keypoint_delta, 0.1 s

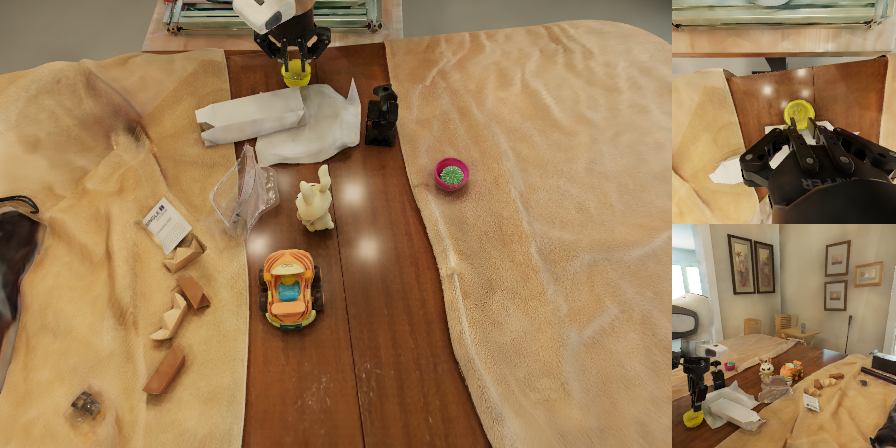R -83 625 660, -4 98 17, 100 4 1, 27. Camera 685, -1 89 45, 100 1 0

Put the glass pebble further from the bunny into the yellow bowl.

R503439493460497502541501501
